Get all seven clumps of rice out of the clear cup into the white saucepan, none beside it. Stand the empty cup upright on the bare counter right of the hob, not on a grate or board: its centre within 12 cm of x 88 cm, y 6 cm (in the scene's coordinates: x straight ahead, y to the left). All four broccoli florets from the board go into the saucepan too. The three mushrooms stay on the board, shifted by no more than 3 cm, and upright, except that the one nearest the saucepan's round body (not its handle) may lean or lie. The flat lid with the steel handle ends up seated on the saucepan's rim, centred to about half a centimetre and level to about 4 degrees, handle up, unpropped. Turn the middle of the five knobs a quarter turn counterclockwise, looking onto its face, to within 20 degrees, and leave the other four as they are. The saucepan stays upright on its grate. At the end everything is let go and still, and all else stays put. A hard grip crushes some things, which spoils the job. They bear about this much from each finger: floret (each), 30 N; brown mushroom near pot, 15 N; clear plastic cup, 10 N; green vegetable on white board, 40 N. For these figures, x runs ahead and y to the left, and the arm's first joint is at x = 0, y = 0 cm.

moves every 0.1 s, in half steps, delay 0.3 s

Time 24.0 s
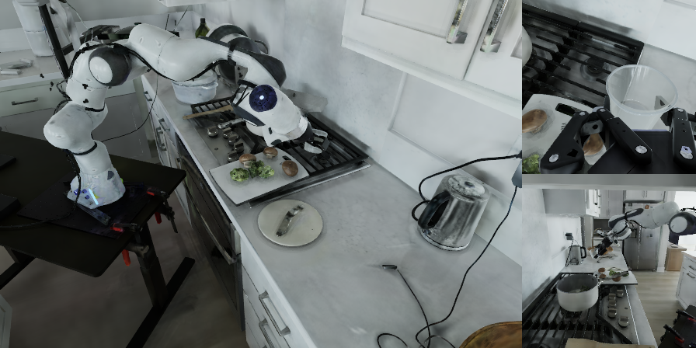C538 R541650474551569551574494434061e398583485

R560548453521528489500
R562552457521526489500
R565562470519520489500
R565572480516516490500
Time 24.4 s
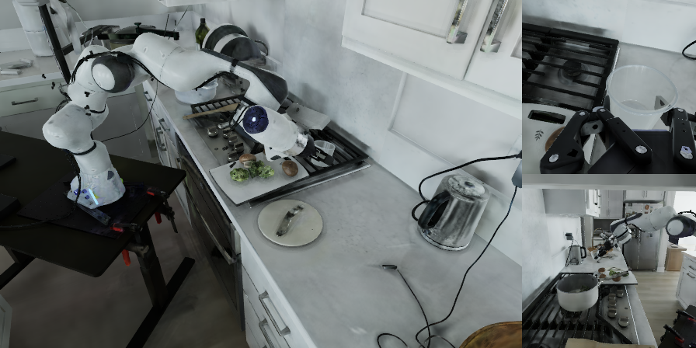C538 R547655464562563547563496422061e401587482

R561566490515510491500
R560572499512506491500
R558574505511504493500
R553564506511504493500
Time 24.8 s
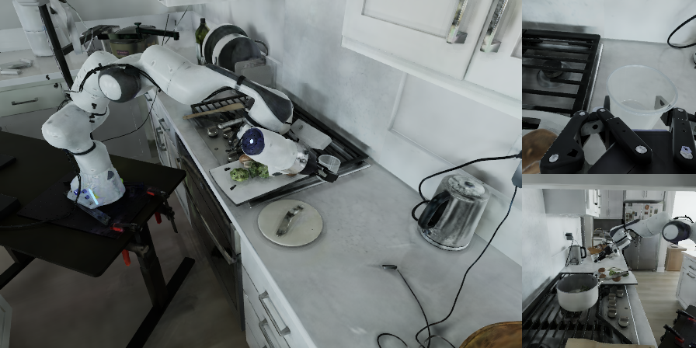C538 R552667458569559543554498416061e405594480

R551560507509502495500
R546550506509502492500
R542542505509502492500
R539532505509502492500
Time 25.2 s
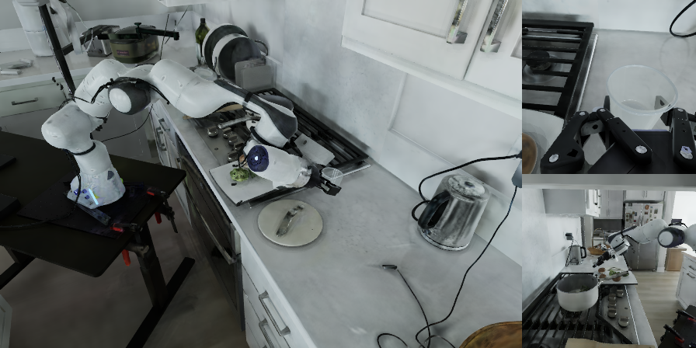C538 R555678458569559542553499415061e409602478

R533526506509502495500
R531520506509502495500
R528516507511502493500
R526510505511502493500
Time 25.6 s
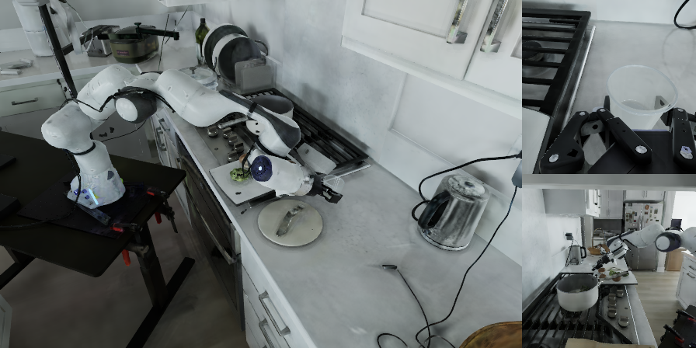C538 R557684458569558543553498415061e411607478

R526510505511502493500
R525512504508504493500
R525514507508504493500
R524514509509502495500
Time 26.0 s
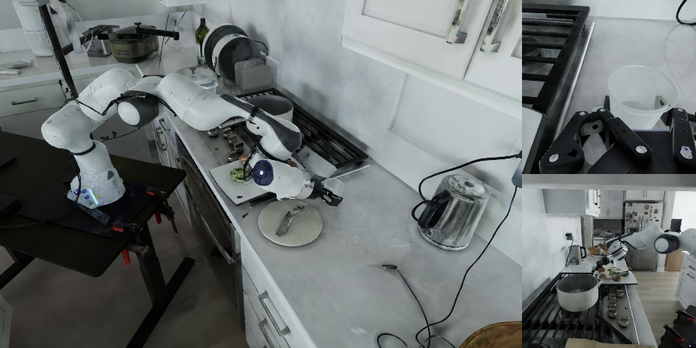C538 R558687458569558543554498416061e412609477

R524508509509502495500
R522504507509502495500
R522504507509502495526
R521504509509502495526
